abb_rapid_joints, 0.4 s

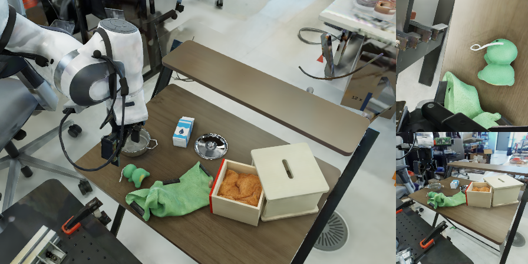R joints 54 22 -37 -129 22 137 70, 473 157 117, -15 1 -99, 92 36 -14, 89. Camera 224 -341 805, 47 46 -76, 70 -72 0
MoveAbsJ [54.4,21.6,-36.7,-129.3,22.2,136.9,69.9], vmax, fine, tool0;
g_MoveTo 88.6;

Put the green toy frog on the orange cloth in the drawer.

MoveAbsJ [58.2,26.1,-39.3,-127.4,23.4,137.8,76.7], vmax, fine, tool0;
